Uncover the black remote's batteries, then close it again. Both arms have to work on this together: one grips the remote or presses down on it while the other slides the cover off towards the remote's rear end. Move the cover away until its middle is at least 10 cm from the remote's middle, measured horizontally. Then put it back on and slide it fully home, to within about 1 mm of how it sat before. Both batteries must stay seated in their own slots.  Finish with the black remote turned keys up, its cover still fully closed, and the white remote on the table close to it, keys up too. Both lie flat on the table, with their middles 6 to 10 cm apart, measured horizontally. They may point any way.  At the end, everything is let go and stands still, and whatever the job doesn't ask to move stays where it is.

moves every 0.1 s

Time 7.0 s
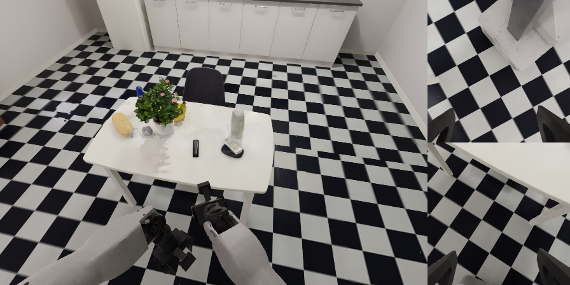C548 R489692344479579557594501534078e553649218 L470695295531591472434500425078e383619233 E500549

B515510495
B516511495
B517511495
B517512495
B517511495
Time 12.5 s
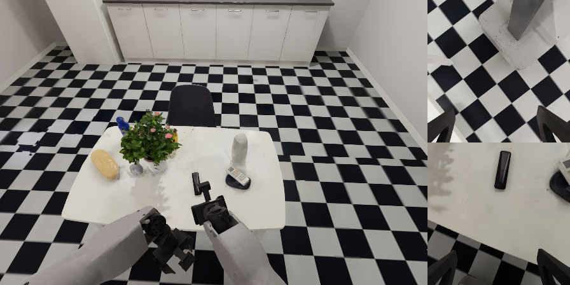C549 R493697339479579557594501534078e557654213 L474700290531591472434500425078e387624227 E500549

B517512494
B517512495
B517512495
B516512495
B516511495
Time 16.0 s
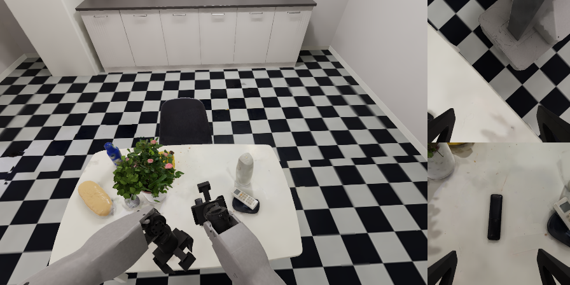C548 R493696342478579557594501535078e558653217 L475699293531591473435500424078e388622229 E500549

B516511495
B516511495
B516512495
B516512495
B516512494
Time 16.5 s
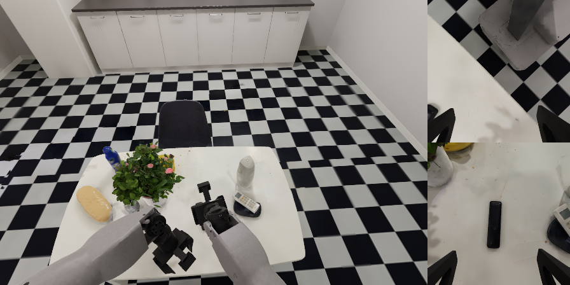C549 R492697335477579557593501536078e558654210 L474700286531591473435500424078e388624221 E500549

B516512494
B516511495
B516511495
B516511495
B516512495
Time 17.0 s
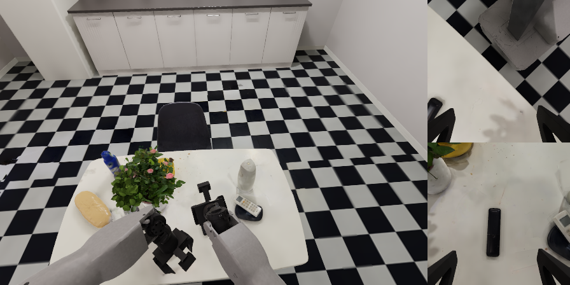C549 R492697341478579557594501535078e557654216 L473700292531591473435500424078e388624228 E500549

B516512495
B512509496
B508506498
B504503499
hold
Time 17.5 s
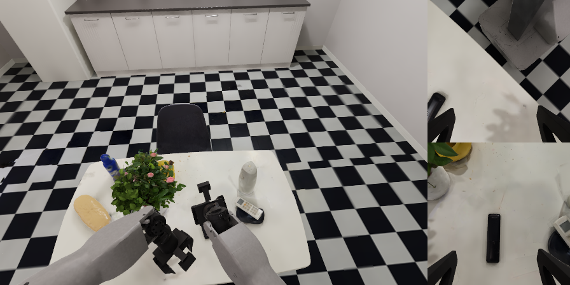C548 R490696342478579557594501535078e555653216 L472699293531591473435500424078e386623229 E500549

hold
hold
R500506500e499507500 L499507500e500507500
R500514500e499514500 L499514500e500514500
R500519500e499520500 L500520500e500520500
R500521501e500522500 L500522500e500522500
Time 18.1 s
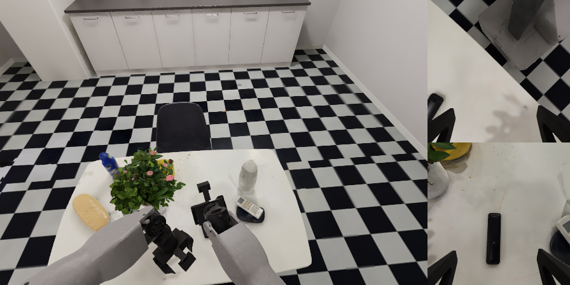C549 R490698341478579557594501535078e555655216 L472701292531591473435500424078e385625228 E500549

R501522501e500522500 L500522500e500522500
R500521501e500522500 L500522499e500522500
R500522500e500522500 L500523499e500522500
R500522500e500522500 L500523500e500523500
R500522500e500523500 L500522501e500523500
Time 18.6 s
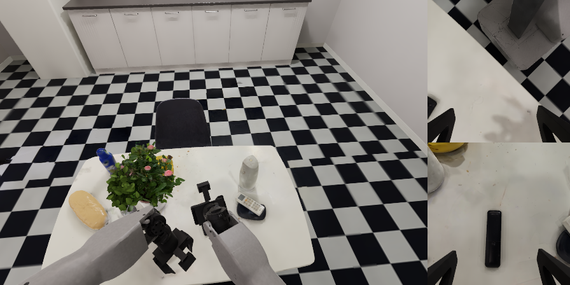C548 R490695338477579557593501536078e556652213 L472698289531591473435500424078e386622225 E500549

R501523500e500523500 L500523500e500523500
R500522500e500522500 L500523500e500522500
R500522500e500522500 L500522500e500522500
R501522500e500522500 L500522500e500522500
R501522500e500523500 L500523500e500523500
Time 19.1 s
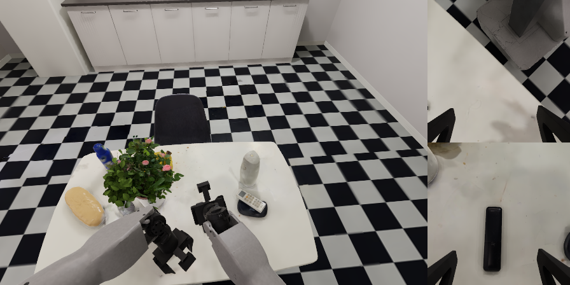C549 R489697340478579557594501535078e554654214 L471700291531591473434500425078e384624227 E500549

R500522501e500523500 L500523500e500523500
R500522501e500523501 L500523500e500523500
R500522500e500522500 L500522500e500522500
R500522500e500522500 L500522500e500522500
R501522500e500522500 L500522500e500522500
